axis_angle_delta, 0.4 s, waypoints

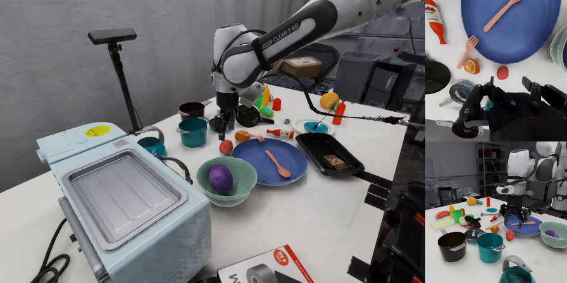R 732 36 90, 2 -1 -100, -25 97 -2, 78. Camera 311 572 492, 57 -62 -54, -75 -66 -2

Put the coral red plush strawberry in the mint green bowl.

position: 0.9 -0.5 -1.1; rotation: 0.47 0.52 0.71 1.6; gripper: 7.8
